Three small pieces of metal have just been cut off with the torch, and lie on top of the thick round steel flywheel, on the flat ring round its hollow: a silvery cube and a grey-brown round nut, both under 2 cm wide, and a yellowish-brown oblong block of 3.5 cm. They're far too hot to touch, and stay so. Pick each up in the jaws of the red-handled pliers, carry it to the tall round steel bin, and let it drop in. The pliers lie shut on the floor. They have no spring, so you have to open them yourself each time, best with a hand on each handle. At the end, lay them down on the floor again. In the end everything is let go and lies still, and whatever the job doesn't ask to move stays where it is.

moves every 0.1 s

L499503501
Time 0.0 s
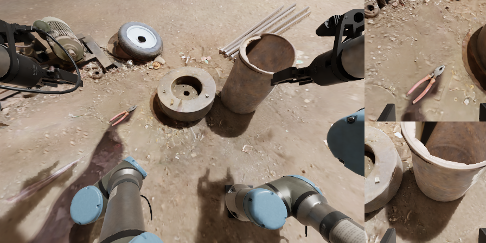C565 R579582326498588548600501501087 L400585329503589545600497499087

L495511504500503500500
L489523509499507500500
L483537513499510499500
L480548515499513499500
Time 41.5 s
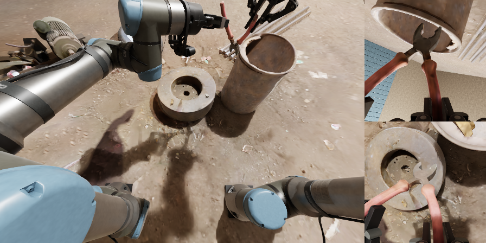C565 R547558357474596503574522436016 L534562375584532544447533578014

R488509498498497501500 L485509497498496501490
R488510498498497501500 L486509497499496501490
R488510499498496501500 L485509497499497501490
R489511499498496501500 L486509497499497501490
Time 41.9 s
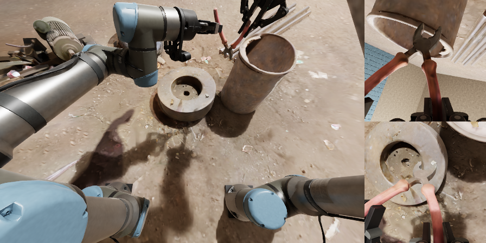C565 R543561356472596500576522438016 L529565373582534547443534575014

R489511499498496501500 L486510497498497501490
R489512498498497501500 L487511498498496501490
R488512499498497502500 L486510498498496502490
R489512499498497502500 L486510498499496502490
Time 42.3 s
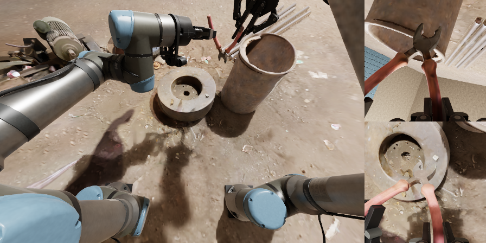C565 R539564356471596496578521441016 L524569372579536549439535571014

R489511499498496502500 L486510497499496502490
R489511499498496501500 L486511497499496501490
R488511499498496501500 L486510497498497501490
R488512499499497501500 L486510498498497501490
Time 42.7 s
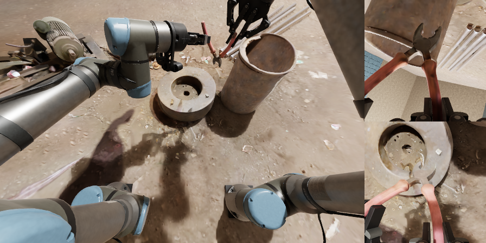C565 R535568355470595493580521444016 L520573371576538552436535568014

R489512499499497501500 L487510498498497501490
R489512499498496501500 L487510498499496501490
R489510498498496502500 L486510497499496501490
R488512499498496502500 L486510497499496502490
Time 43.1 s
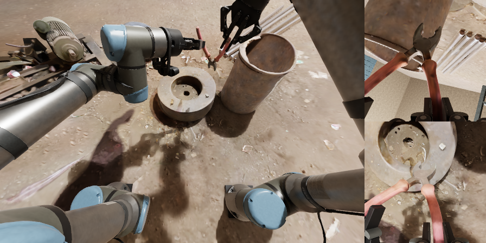C565 R531572355468594490582522447016 L515576369574541554433536565014

R488511499498497501500 L486510497498496502490
R489510499498497501500 L486510498498496502490
R489512499498497501500 L486511498498497501490
R489512499499496502500 L486511498498497501490
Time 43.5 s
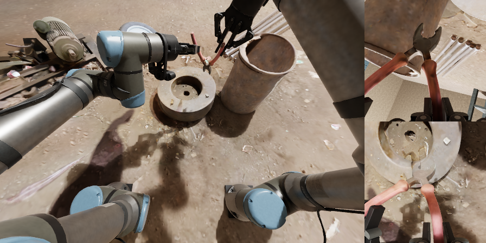C565 R528575354467594487584522450016 L510580368570543556429536561014

R488512499498496501500 L486510497499497501490
R488512499498496501500 L486510497499496501490
R488512499498497501500 L486510498499496501490
R489512499498497502500 L487510498498496501490
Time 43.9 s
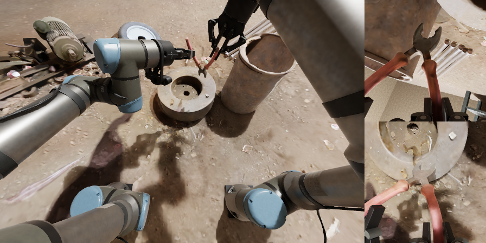C565 R524579354467593483585522453016 L506584367568545558426536557014

R489512499498497502500 L487510498498496502490
R488512500498496501500 L486511497498496502490
R488512499499496501500 L486511498498497501490
R488512500498496501500 L486511498498497501490
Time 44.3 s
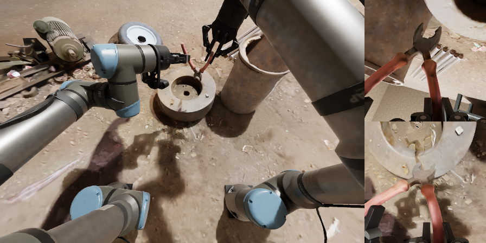C565 R520583353466592480587523456016 L501588366564548560423536553014

R489512499498497502500 L487510498499497501490
R488511500498497501500 L486510497499496502490
R488511499499497501500 L486510497499496501490
R488512499498496501500 L486510497498496501490
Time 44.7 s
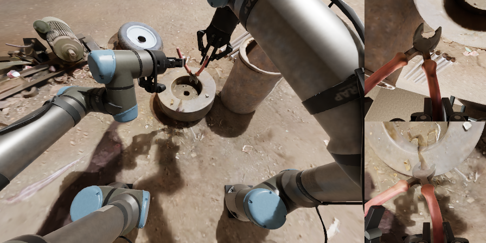C565 R516587353465591477588523459016 L497591365561550562421536549014

R489512499498496502500 L486511498498497501490
R488512499498496502500 L486511498498497502490
R488512499498497501500 L486511498498497502490
R488513500498497501500 L487511497498496501490
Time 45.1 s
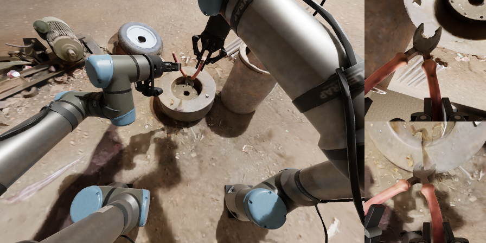C565 R512591353465590473589524462016 L492595363558553562418536545014

R488513500498497501500 L486510498499496501490
R488513500498496502500 L486511498499496501490
R488512499498496502500 L486510498499497502490
R488512499498496502500 L486511498498497501490
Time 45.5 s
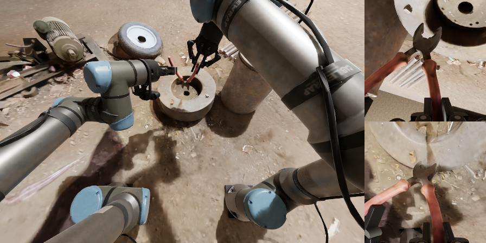C565 R508595353464588469590525465016 L488599362554555564416535541014

R488512499498497501500 L486510498498496501490
R488513500498497501500 L486511498498496501490
R488513500498497501500 L486510497499496502490
R488513499499496501500 L486511497499497502490
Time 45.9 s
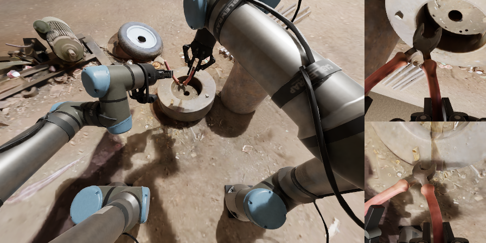C565 R503599352464587466591525468016 L483603361551557565414535537014

R488512499499496501500 L486511497498497501490
R488513499498496502500 L486511498498497501490
R489512500498497502500 L487510498498496501490
R492509500 L491507499499497501490
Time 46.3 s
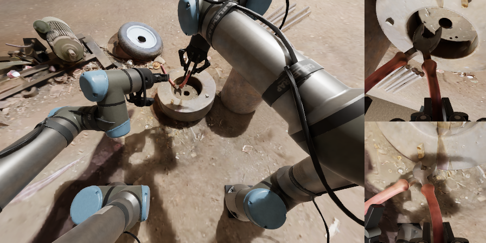C565 R500602352464586463592527472016 L479607360547559565412535533014

R493508500499498500500 L492506499
R493508499499498501500 L492506499499498501490
R491509499498497501500 L490507498
R492508500499498501500 L491506499499497501490
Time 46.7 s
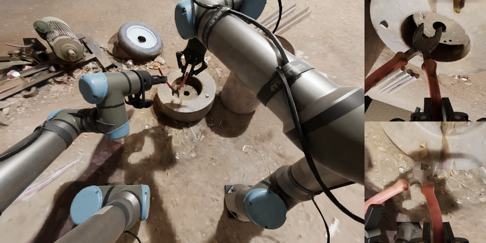C565 R497605352464585461593527474016 L476609359545560566411534530014

R492508500499498500500 L491507499
R493507500499498501500 L493506499499498501490
R494506499 L494505499
R496505500 L495503499499498501490
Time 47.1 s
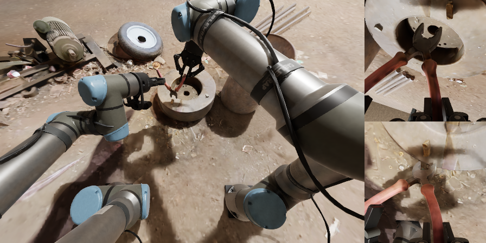C565 R495607352464584459593528475016 L474611359544561566410534528014

R496504500500499500500 L495503500
R495505500499498500500 L494504500
R495505500 L495504500
R496505500 L495503500500499500490
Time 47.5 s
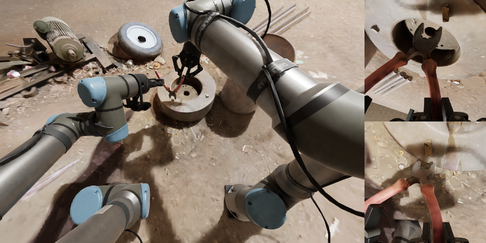C565 R494608352465584458593527477016 L472612358543562566410534527014

R497504500500499501500 L496502500
R497504500 L496503500500498501490
R497504500 L496503500
R497504500 L497502500
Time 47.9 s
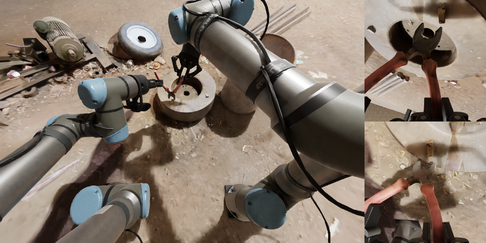C565 R493609352464583458593528477016 L471613358541562566409533525014

R497503500 L497501499
R497503500499499500500 L497501500499499500490
R497503500 L497502500
R497503500 L497502500
